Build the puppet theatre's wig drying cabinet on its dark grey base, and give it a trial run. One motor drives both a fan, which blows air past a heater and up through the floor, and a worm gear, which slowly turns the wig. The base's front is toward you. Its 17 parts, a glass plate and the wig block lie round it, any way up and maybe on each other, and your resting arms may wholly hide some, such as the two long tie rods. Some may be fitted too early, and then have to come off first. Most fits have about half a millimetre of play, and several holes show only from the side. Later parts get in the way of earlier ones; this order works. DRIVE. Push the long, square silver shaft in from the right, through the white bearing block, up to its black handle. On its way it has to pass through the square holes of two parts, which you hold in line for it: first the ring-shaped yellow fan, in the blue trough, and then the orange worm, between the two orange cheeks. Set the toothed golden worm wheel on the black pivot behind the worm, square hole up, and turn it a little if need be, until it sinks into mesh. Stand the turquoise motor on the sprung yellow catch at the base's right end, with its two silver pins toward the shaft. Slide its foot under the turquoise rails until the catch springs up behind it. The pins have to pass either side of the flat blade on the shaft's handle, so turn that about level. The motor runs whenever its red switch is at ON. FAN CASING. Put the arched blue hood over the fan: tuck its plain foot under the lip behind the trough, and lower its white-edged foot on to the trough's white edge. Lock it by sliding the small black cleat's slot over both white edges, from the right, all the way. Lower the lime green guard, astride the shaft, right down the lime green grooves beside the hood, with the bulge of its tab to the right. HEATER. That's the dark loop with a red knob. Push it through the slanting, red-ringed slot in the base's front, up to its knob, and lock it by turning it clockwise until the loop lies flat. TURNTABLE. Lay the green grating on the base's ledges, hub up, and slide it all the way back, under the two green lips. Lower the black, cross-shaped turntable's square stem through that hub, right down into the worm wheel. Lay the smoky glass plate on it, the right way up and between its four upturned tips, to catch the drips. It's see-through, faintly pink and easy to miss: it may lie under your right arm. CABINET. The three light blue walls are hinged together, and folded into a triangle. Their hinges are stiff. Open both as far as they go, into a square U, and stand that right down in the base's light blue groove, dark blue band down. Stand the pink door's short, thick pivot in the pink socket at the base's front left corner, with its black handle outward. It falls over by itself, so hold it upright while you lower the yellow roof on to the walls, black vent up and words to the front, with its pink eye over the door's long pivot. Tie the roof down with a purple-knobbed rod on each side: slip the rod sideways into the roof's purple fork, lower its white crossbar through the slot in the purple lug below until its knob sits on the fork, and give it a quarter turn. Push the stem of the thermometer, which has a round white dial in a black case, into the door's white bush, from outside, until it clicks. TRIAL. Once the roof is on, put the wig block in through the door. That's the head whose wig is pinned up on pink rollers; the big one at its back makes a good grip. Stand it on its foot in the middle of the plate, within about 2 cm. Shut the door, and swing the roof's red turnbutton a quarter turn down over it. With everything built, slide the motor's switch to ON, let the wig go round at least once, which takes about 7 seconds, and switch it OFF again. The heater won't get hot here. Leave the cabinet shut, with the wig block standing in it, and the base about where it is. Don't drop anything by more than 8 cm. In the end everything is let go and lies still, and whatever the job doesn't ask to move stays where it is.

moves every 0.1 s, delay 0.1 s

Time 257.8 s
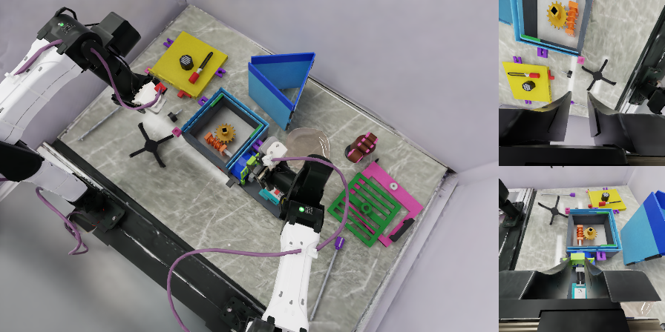C575 R504676296428532562566500575026 L437669330538590481452502412034

hold
R501501499
R501501498500500499490
R501504498
R501506498
R501509499
R502511500
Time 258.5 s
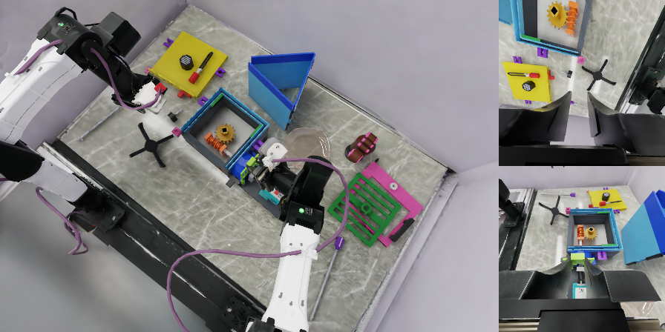C575 R504676295428531562566501575026 L437669330538590481452502412034

R502511501
R502512502
R502512502
R503512502
R503512502499502498490
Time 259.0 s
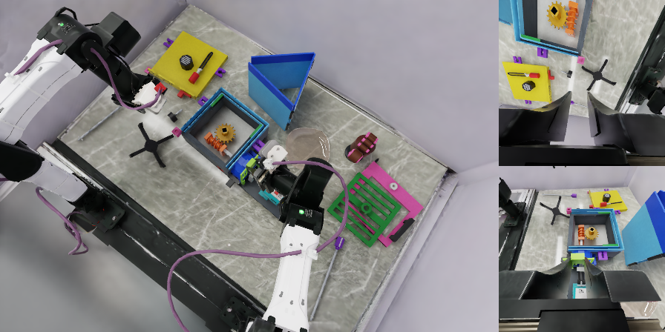C575 R504677294427530562565500576026 L437669330538590481452502412034

R503512502499502497490
R502512502499502497490
R503512503499502497490
R504512503499502497490
R504512503499502497490
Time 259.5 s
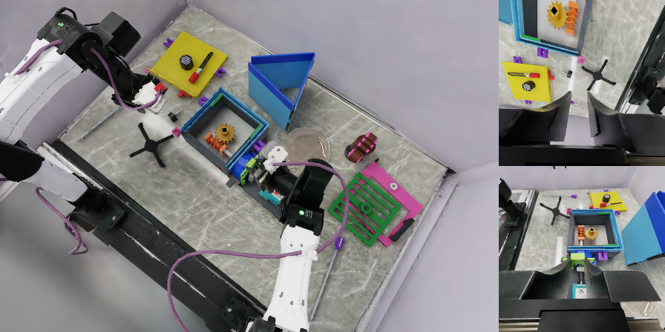C575 R504677294427529562565500576026 L437669330538590481452502412034

R504508503499502497490
R505505503499502497490
R504501503499502497490
R504497503499502498490
R504496503499502498490
R504495504499502498490
R504494504499502497490
R504495504499502497490
R503494503
R502491503
R502491503
